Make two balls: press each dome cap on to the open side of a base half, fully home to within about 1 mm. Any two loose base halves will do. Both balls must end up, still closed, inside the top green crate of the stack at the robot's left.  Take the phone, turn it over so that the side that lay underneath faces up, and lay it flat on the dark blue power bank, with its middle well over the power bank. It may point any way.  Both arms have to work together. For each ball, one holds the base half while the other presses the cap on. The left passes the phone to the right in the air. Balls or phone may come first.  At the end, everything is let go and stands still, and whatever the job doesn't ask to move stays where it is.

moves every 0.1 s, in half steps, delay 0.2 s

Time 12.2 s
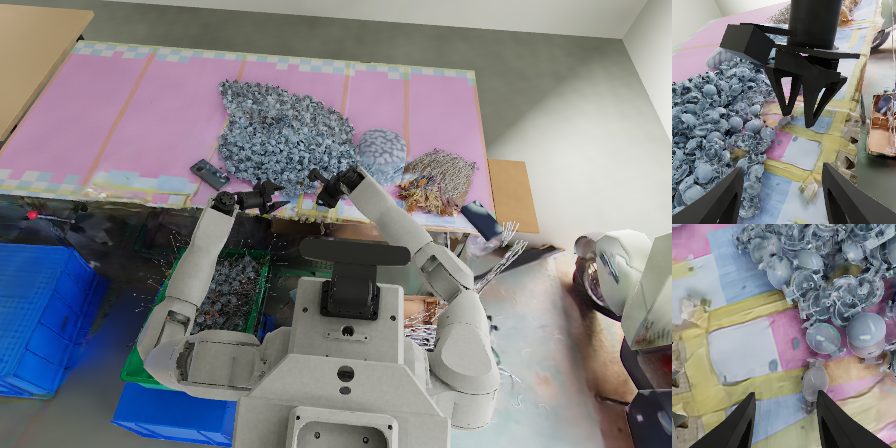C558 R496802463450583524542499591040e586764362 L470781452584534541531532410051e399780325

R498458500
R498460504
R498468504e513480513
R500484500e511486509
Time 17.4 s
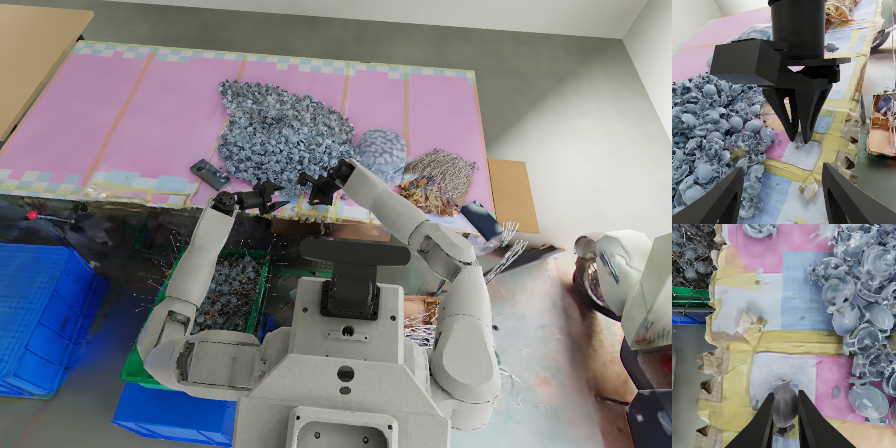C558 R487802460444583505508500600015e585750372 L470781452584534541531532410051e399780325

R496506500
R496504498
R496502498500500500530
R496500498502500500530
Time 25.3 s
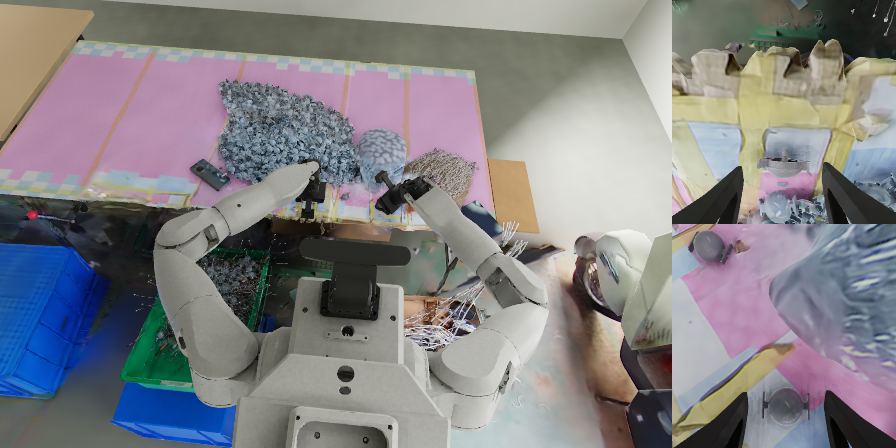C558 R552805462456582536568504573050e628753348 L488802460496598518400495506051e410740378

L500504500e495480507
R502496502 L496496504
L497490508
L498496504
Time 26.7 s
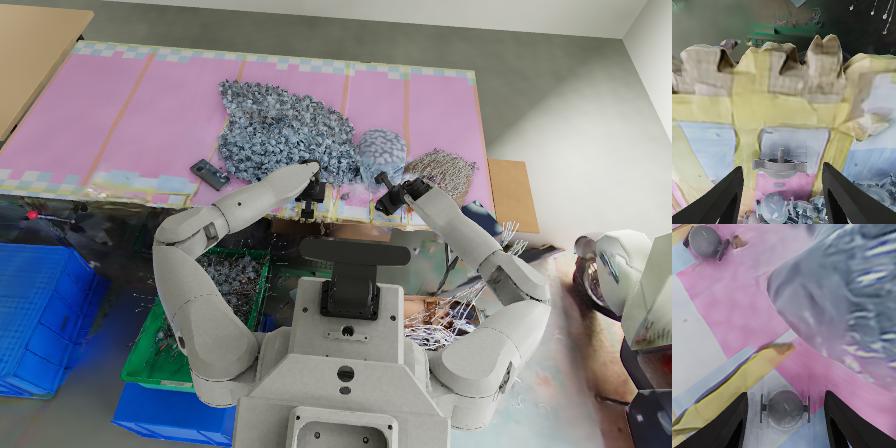C558 R551806462455582536567505574050e629751349 L487803461495598519400494504051e409738378

R502502502e509480507 L502514496e503492506
R500504500e509476509 L504512498e501488506
R502502502500500498460 L504506500500500500460
R504502502500500498460 L502502500500500500460
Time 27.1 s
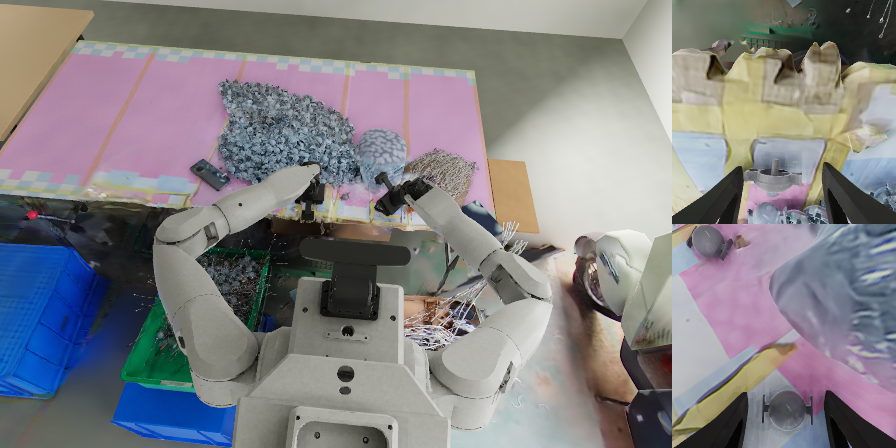C558 R551807462455582535567506574050e629749349 L486805461493598520400492502051e410737379

R500502500500498500463 L504502496500500500463
R498504498500500500470 L504504496500500498470
R498504498500500500470 L504504498500500498470
R498502498500500500469 L502502498500500500470
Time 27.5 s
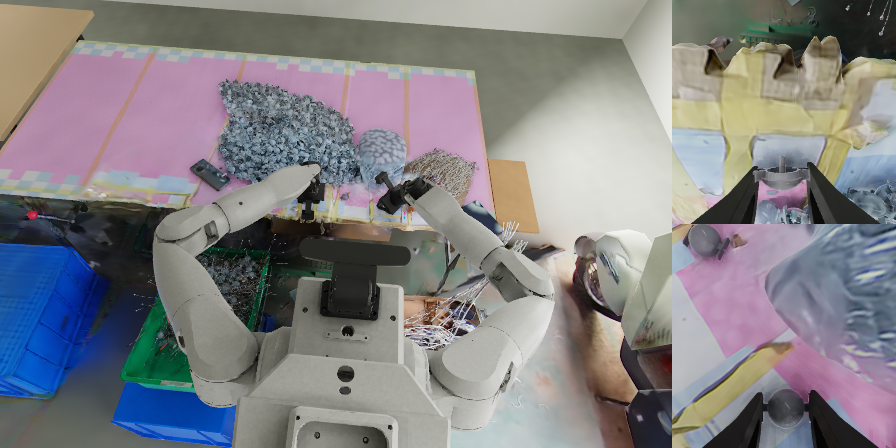C558 R551807462455582536567505574031e630747350 L486805461493598520400492502031e410736379

L504502498
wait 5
R500496500 L500498498
R502494500 L500494498
R498480500 L500482500498500498490
R496468498502500502490 L498472500497498494490
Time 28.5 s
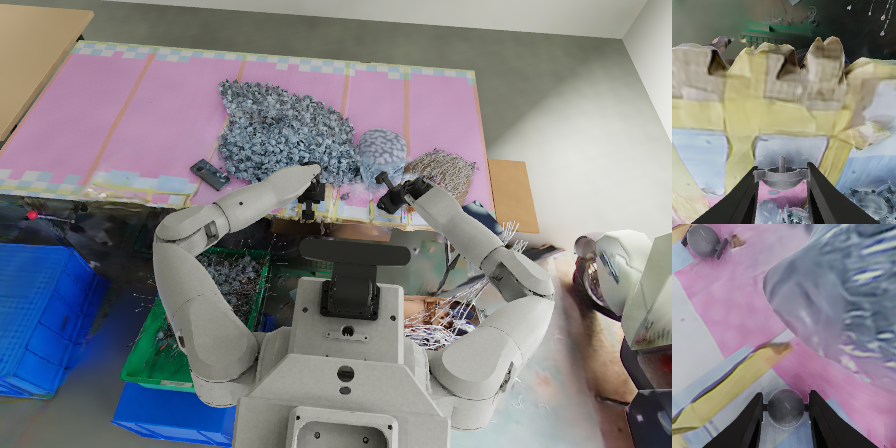C558 R552806462455582536567505574031e630747350 L487805461493598520400492502031e410736379

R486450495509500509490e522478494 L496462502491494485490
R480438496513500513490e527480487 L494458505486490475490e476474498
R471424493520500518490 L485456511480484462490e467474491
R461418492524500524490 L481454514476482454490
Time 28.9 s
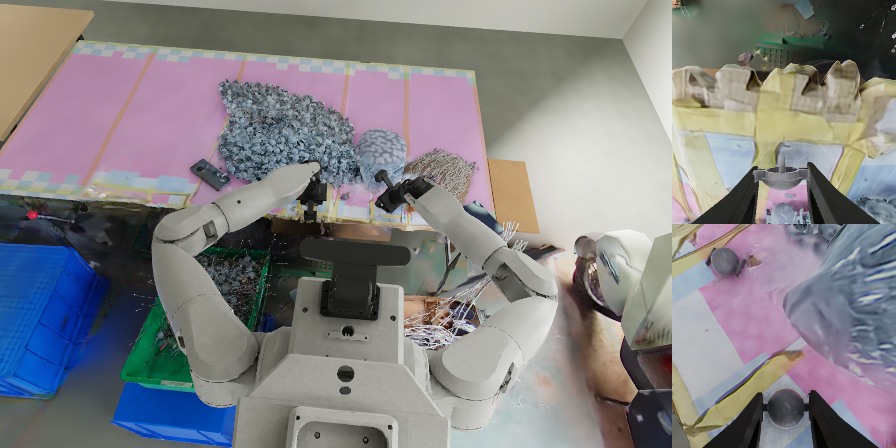C558 R548800460451578538567506574031e632746348 L490801458503599512400503500031e408735379

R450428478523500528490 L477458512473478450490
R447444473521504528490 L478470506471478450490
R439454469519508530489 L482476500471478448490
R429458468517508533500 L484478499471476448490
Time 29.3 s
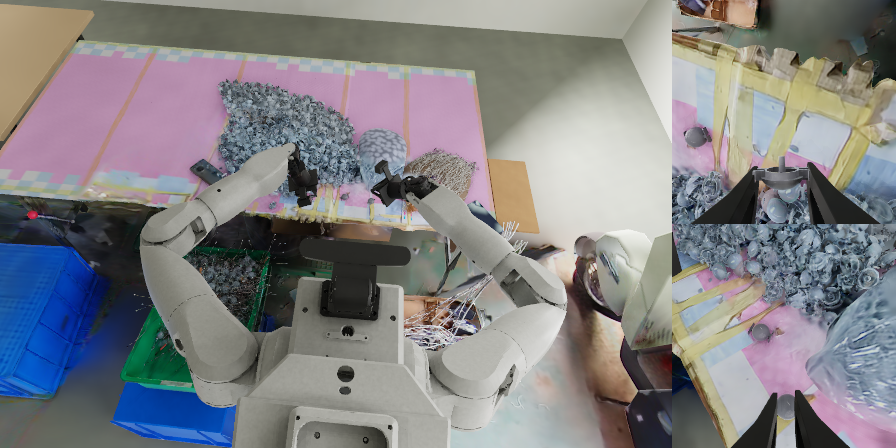C558 R541783461441562551567504574006e636747344 L490793459534594498407533486031e403733377

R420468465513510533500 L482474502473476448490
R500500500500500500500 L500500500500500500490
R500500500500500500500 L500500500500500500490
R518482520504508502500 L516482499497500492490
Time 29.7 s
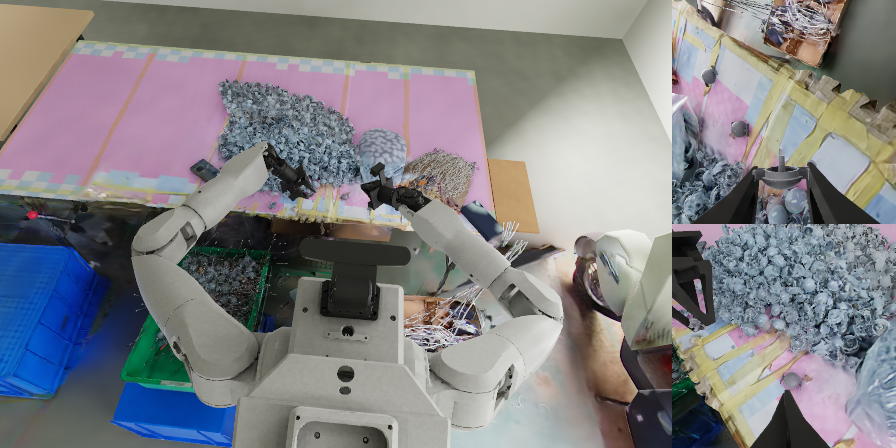C558 R529775455433544560570509571000e635754339 L488790458562577489424556466031e398736372

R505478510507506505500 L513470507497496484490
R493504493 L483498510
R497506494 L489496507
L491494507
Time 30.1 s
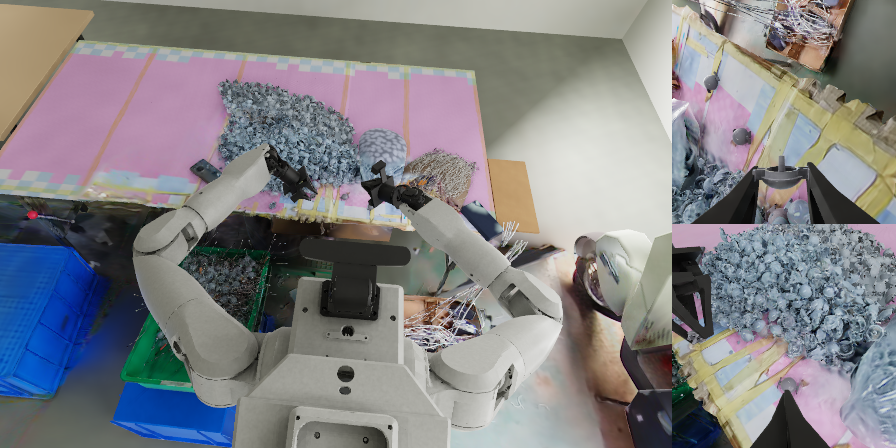C558 R532773458435543563572508569000e635754339 L491789457565575487426558466031e399736372

L491494507
L492496505
L494496505
L498496502
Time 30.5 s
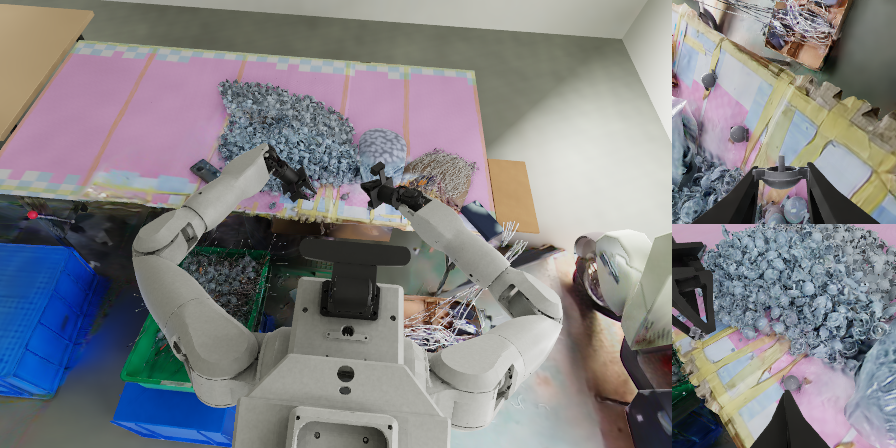C558 R531774457435543563572508569000e635754339 L490790457564576487426558466031e398736372

hold
hold
hold
hold
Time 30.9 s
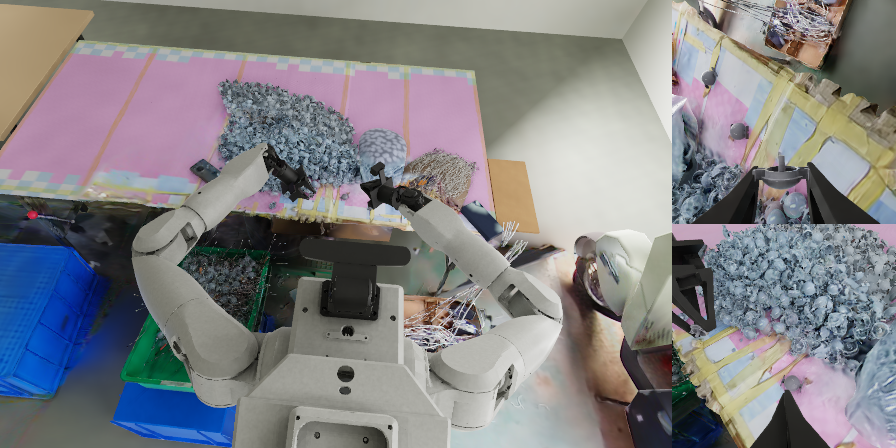C558 R531774457435543563572508569000e635754339 L490789457564576488426558466031e398736372

R502506502498496496540 L498496500497498494490
R506512501493494493540 L498494498497494486490
R517526507488488481540 L494486497489486471490
R525528514486484475521 L489486491484482459490
R536528523483480469508 L483490486479476450490
R538532525481478464500 L477490486477470446490
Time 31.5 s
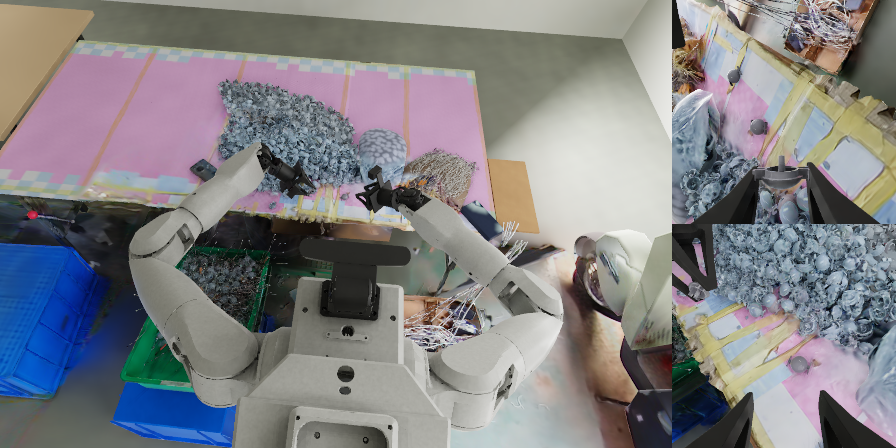C558 R532781455434553554567508574046e635751341 L490784458575566490437566460031e396737370

R534532525481478464500 L476490484475466444490
R528530524481480468500 L476488484475466446490e468552431
R520528522488486477500 L488486481480468454490e474550434
R516528521492490483500 L494482480480468454490e474544436
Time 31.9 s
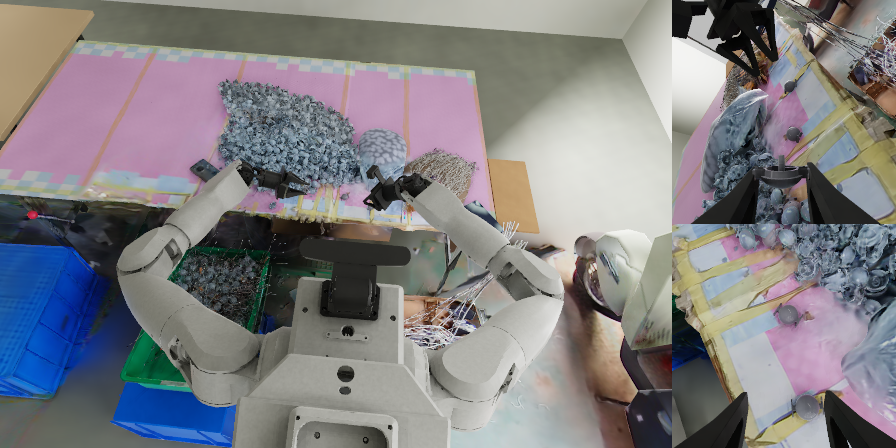C558 R539790457443575533555505583050e633742350 L486779457595532501475576440031e389743360

R507526511495494492500 L506488473483476465490e479532448
R503526508 L511498471488488481490
R500520504e499490506 L510500479495496494490
R502516502e501488506 L509488493
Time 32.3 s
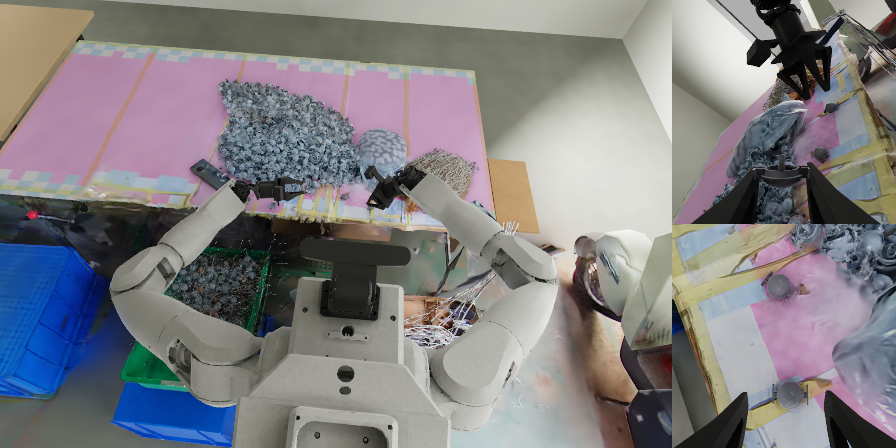C558 R542796460449582526551505586050e630738356 L486776453598508516505571430031e385749350

R502506504 L506486499
R503490512 L504494500
R503490508 Le504512496
R500496504 Le504512496
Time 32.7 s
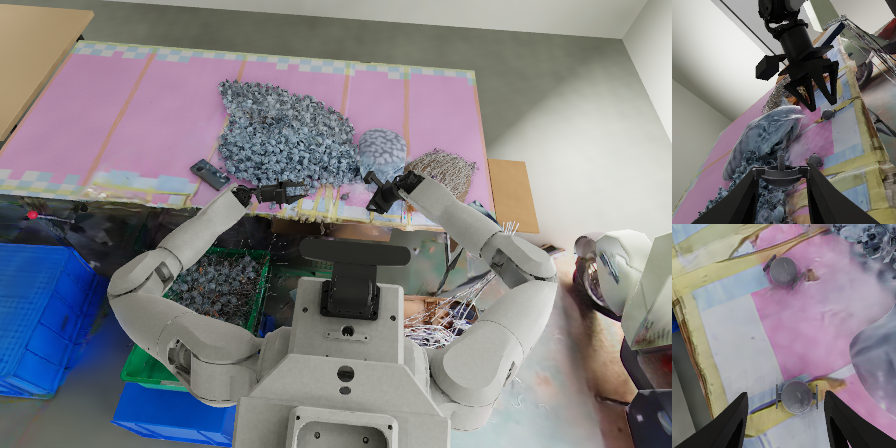C558 R542800458449582524550506586050e630737357 L487774452598507517507571430031e384750349

R500496504
R500496504 L507512491
R500496504 L504504498
hold
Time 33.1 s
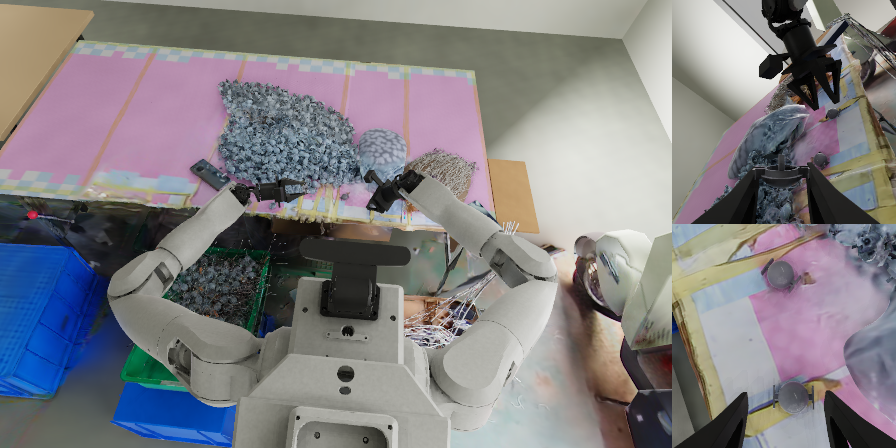C558 R542800459449582525550506586050e630737357 L487773453598507517507571430031e384750348

L500494502
hold
hold
hold
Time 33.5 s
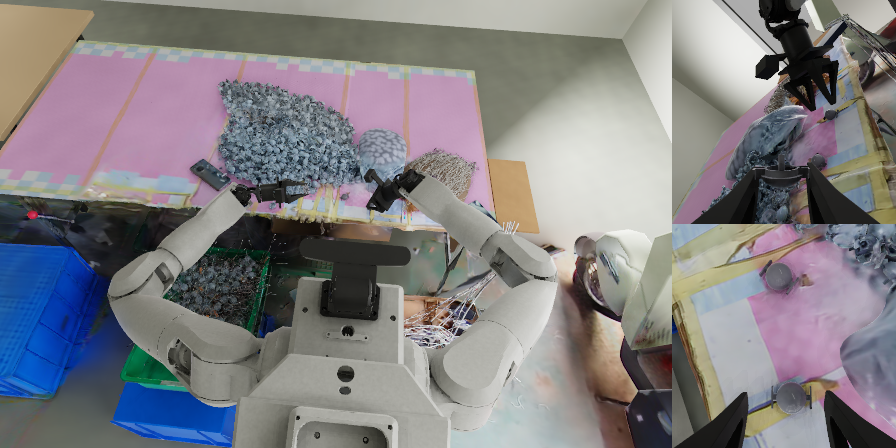C558 R542800459449582525550505586050e629737357 L487773453598506517508571430031e384751348

hold
hold
R500508502
R500516504502498498500
R500524502
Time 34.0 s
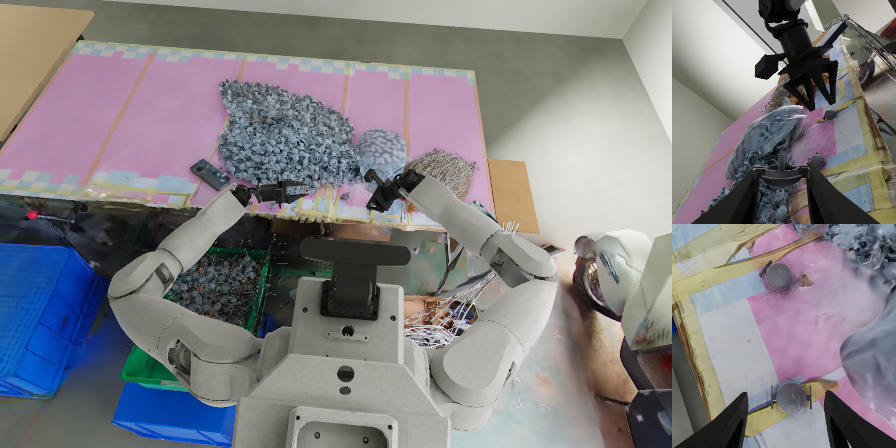C558 R542800459449582525551505586050e629737357 L487773453598506517508571430031e384751348

R498528500
R498526498
R500524498
R499524494
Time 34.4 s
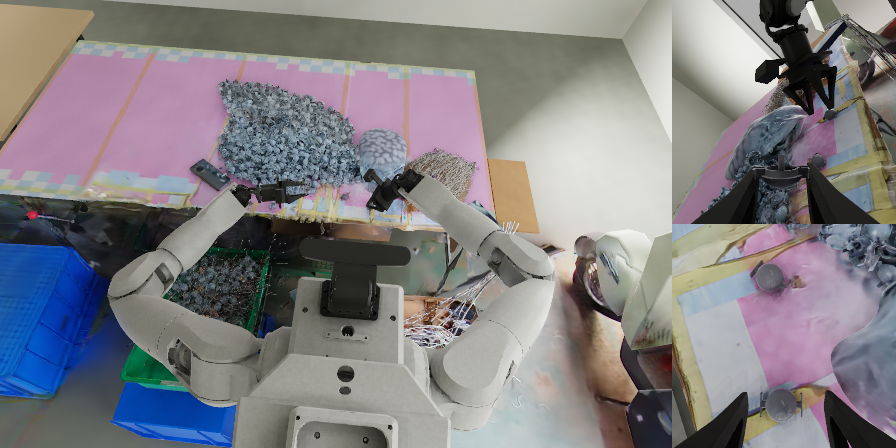C558 R542802461449582526550503586050e628738358 L487773453598506517508571430031e384751348

R499520494
R499512494e500494502
R500508496e502492504
R502506496
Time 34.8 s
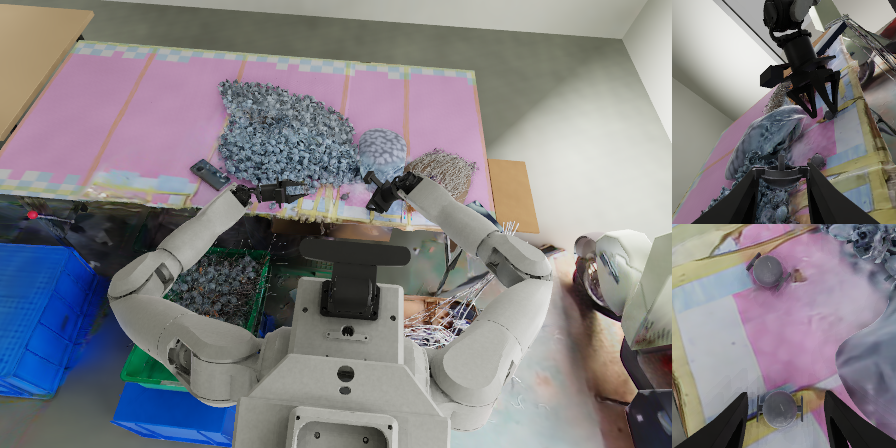C558 R542805461449582526550504587050e627739358 L487773453598506517508571430031e384751348

hold
hold
hold
R502504498500498500500
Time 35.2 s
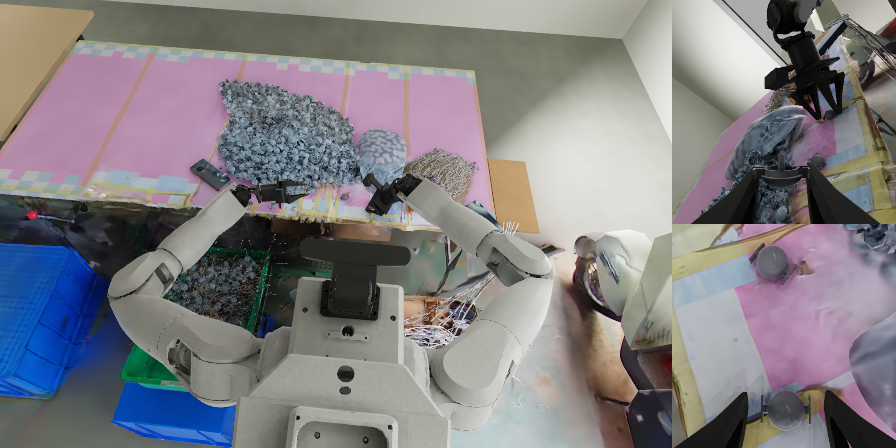C558 R542806460449582525550504587050e628738358 L487773453598506517508571430031e384751348

R502506498498496500500
R502506500
R502508502
R500506500502498500460
R498506500500498500460
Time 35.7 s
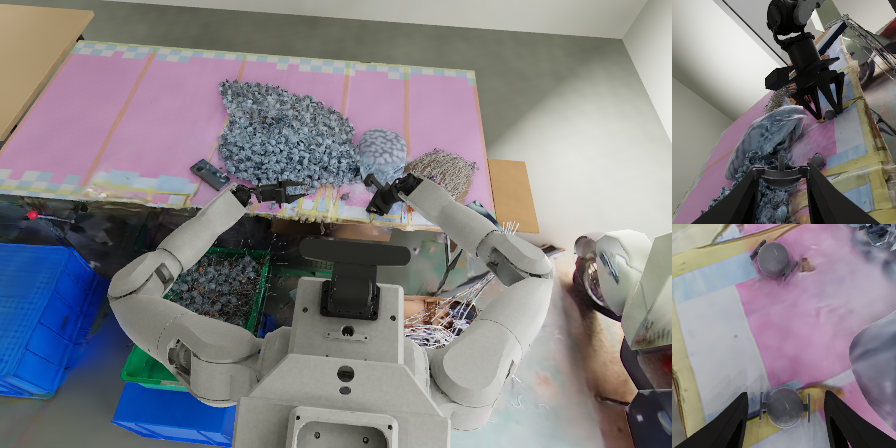C558 R542807460448582524549505587050e628738358 L487773453598506517508571430031e384751348

R500504500500500500463
R502504500500500498470
R500504498500500500470
R500504500500500500470
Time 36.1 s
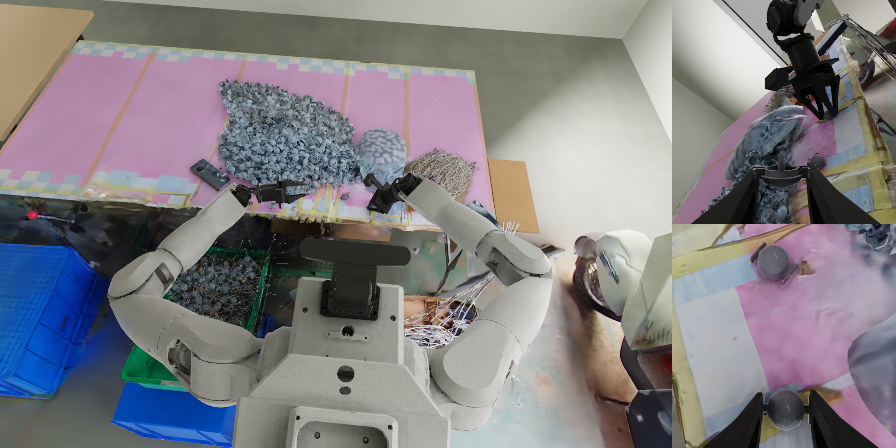C558 R542807460448582524548505588031e627738358 L487773453598506517508571430031e384751348

R502504498
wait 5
R500496500
R500492500
R496478500502500502490
R492466499504500504490
R479438492512500517490
R471414493519502528490
R456398482524506542490
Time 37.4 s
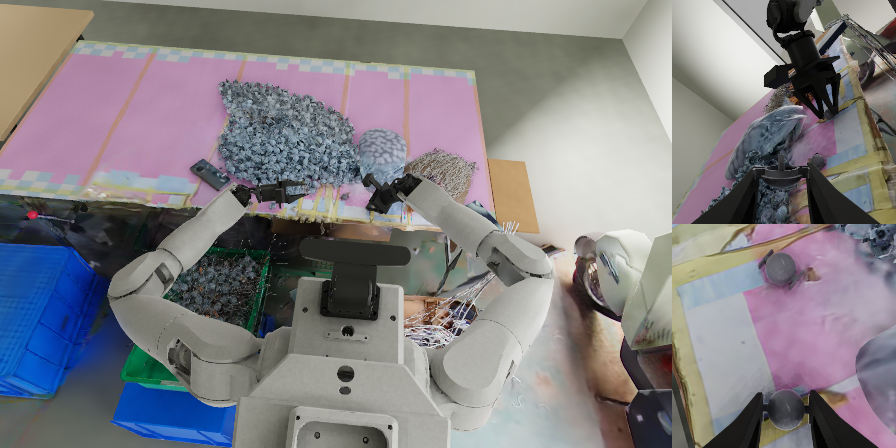C558 R539802460445579527548503588031e630738356 L487773453598506517508571430031e384751348

R445404471527510550490
R430430456521514550490
R448472463507512533490
R440474463505512534490e489562463
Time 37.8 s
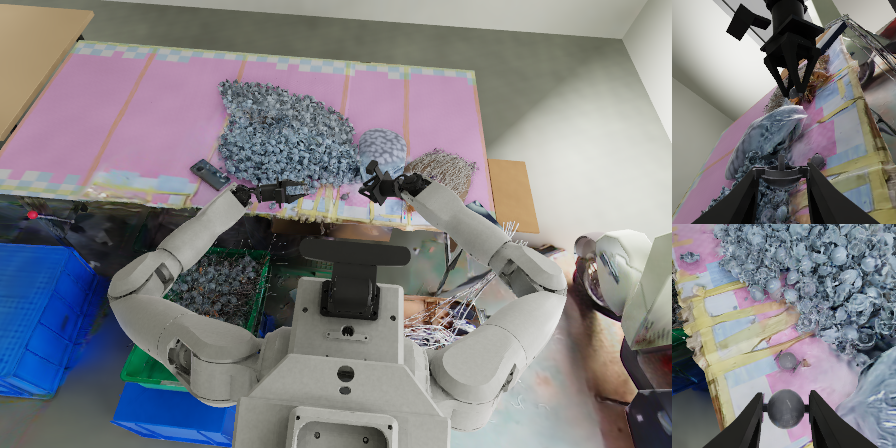C558 R531780460429554545554501584031e635741350 L487773453598506517508571430031e384751348

R454470476507510528490e487552473
R431458472507516537490e475564470
R437480470501514530490
R418486457499516534490
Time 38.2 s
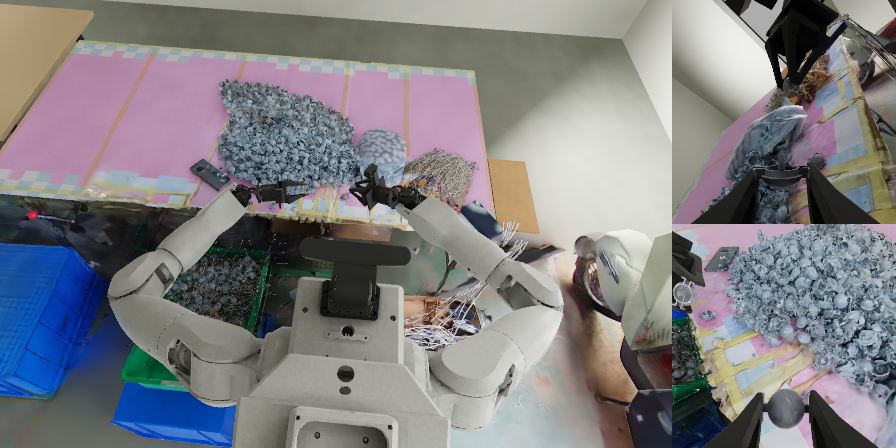C558 R523773456425536556562507578031e634751343 L487773453598506517508571430031e384751348

R441482471501514528490
R423468467497520538490
R409462468494528545490
R403466471494524543490
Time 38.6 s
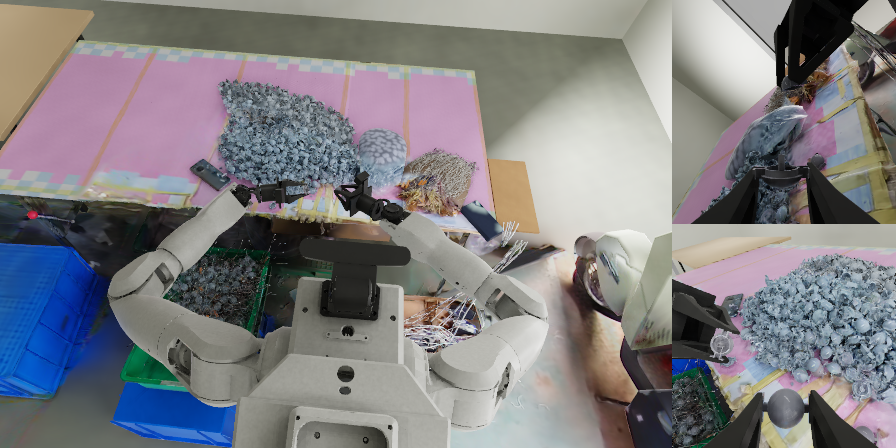C558 R511770451428520566569521569031e627762339 L487773453598506517508571430031e384751348

R401490467493512533490e408576482
R441502489496508518490e433552488
R466508505499504508490
R489510513
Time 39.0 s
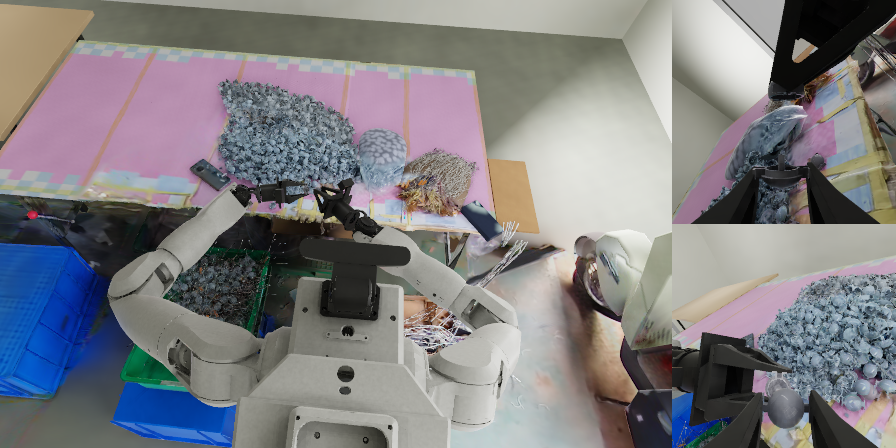C558 R493765446436505577571542557031e613775337 L487773453598506517508571430031e384751348

R497500512
R495494507
R497496506
R498492504
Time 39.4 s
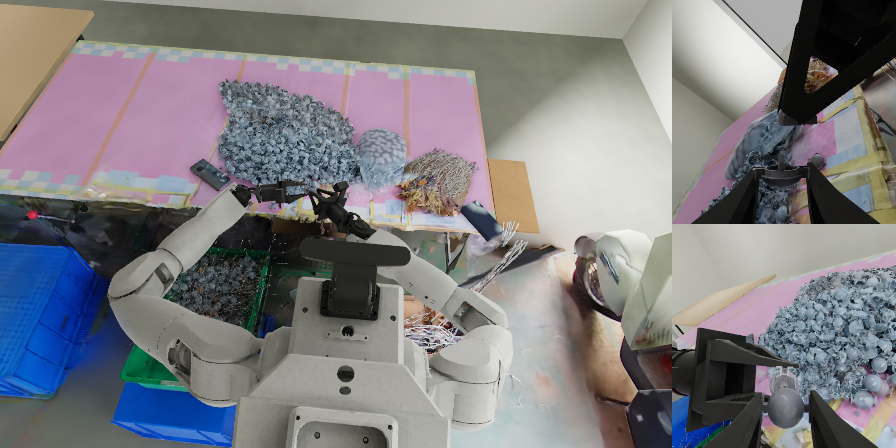C558 R492769448437506577572541555031e609777336 L487773453598506517508571430031e384751348

R500490504
R500490502
R500492502
R500492502
R498494500
R500496502
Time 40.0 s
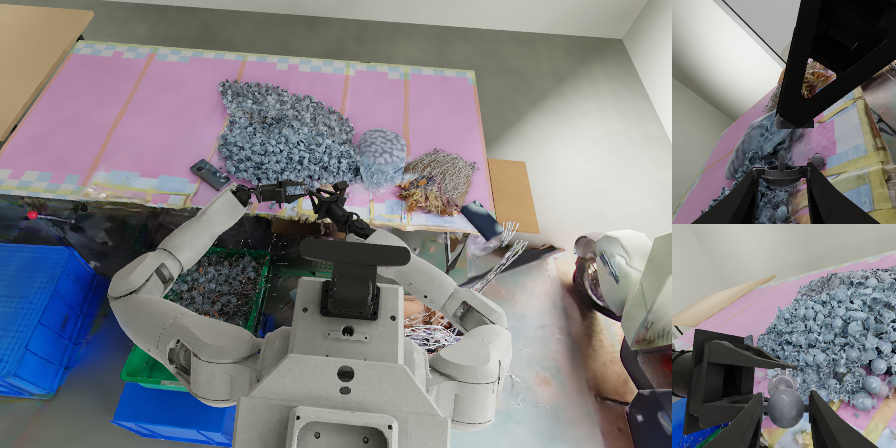C558 R491768448437506577572542555031e609777336 L487773453598506517508571430031e384751348

hold
hold
hold
hold
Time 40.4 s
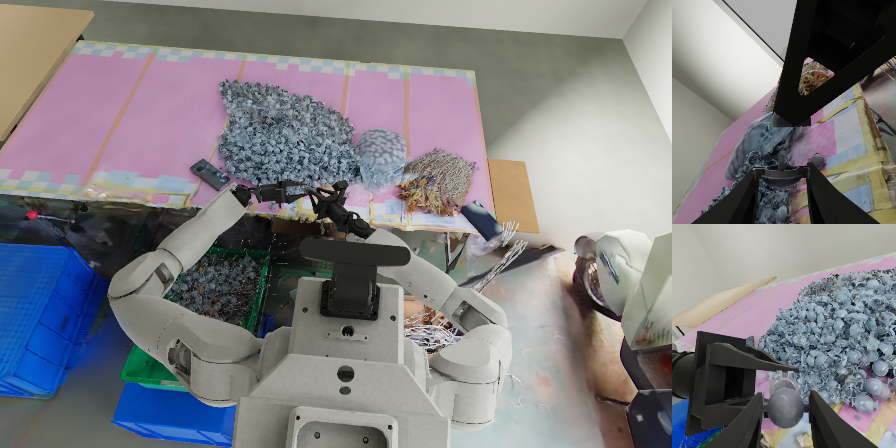C558 R491768448437506577572542556031e608777337 L487773453598506517508571430031e384751348

R496500504
R493500509498500502490
R491500509
R489500509496498502490
R493502507
R495500507
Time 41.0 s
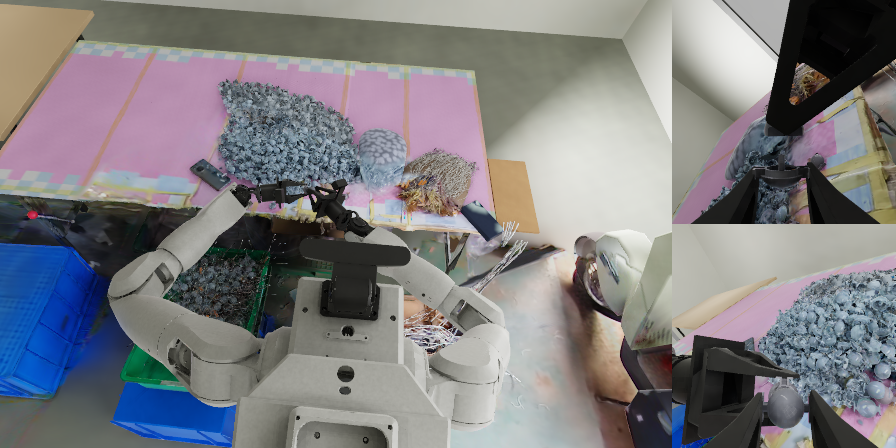C558 R490768450437505577571543556031e607777338 L487773453598506517508571430031e384751348

R496502504
R496502504
R498504500
R498502498
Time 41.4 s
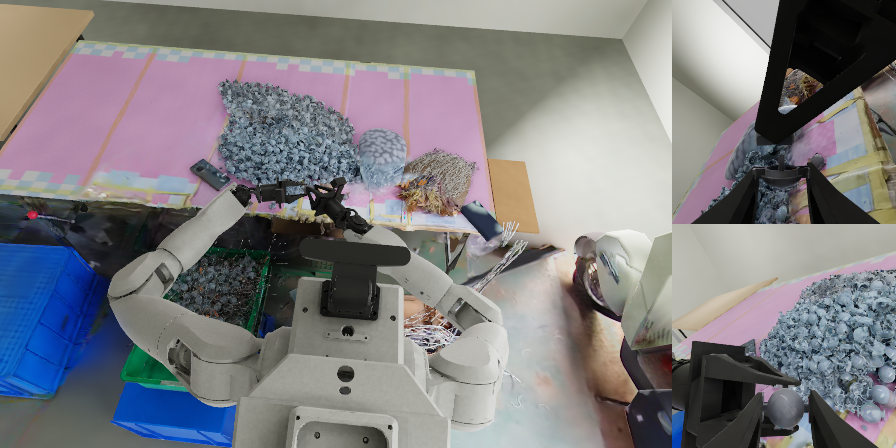C558 R489767451437505577571543555031e606777339 L487773453598506517508571430031e384751348

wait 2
R496506498
R494512499
R492514497
R492514497
R494512497
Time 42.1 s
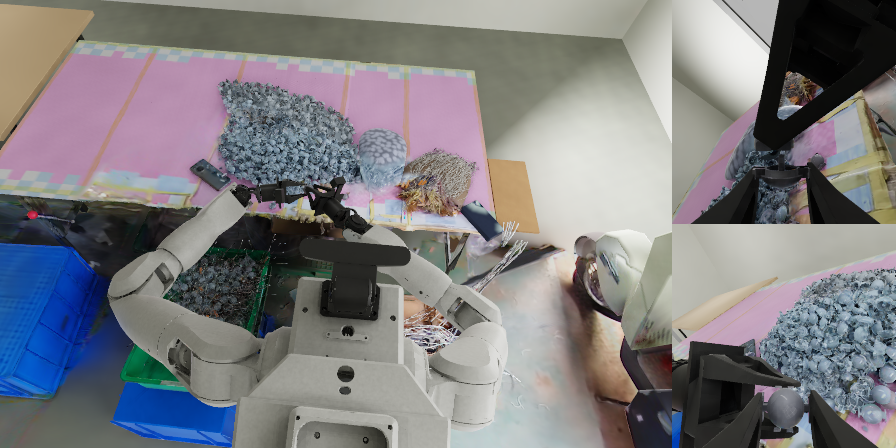C558 R488768451437506577571544555031e605778339 L487773453598506517508571430031e384751348

R496510498
R498510498
R498510498
R498508498
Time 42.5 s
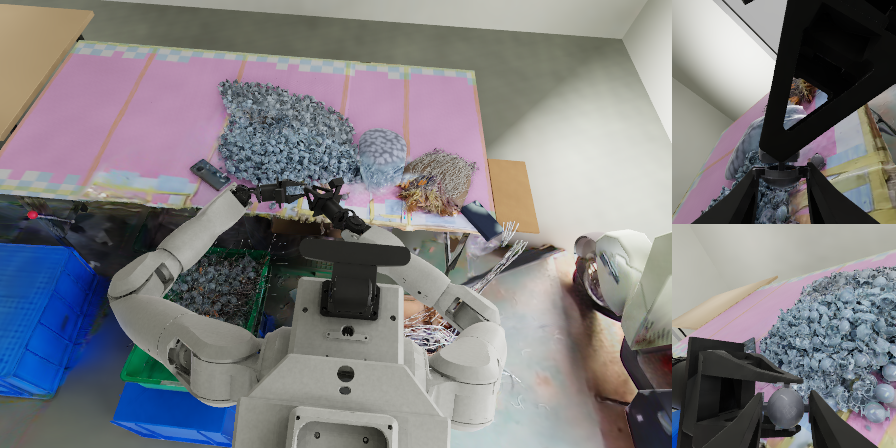C558 R488769451436506577571543556031e604778339 L487773453598506517508571430031e384751348

R498506498
R500504498
R500504498
R500504498
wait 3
R500500502
R498500504
R498496504
R495500507
R489504509
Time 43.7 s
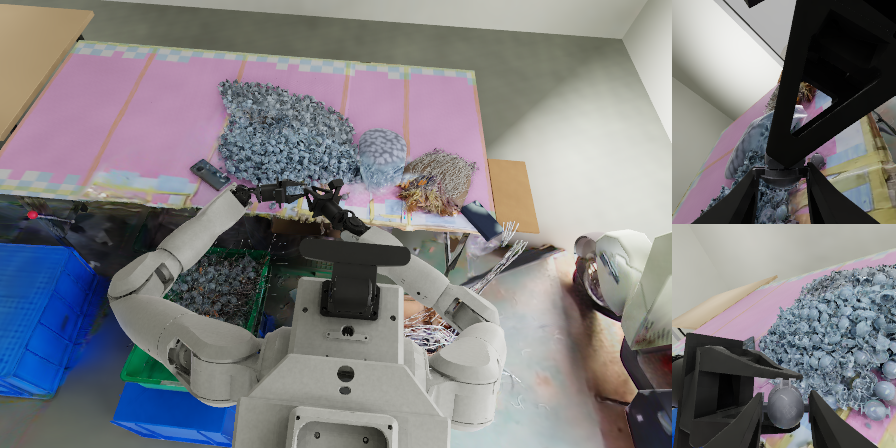C558 R487770451437505577571543555031e604778339 L487773453598507518508571430031e384751348

R485508509
R483510510
R491506507
R494502505 L506496497
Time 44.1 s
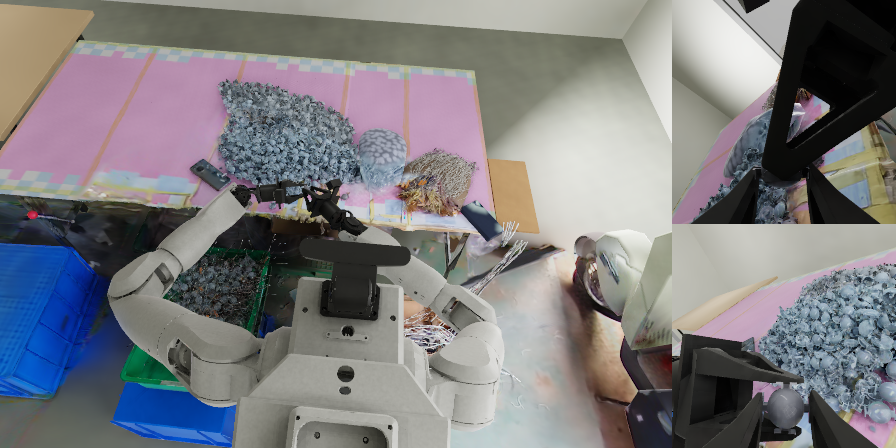C558 R486771452437505577571544555031e602779339 L486774453598508518507571430031e384751348

L508496495
L508496495
L508496495
L508496495
L506496495
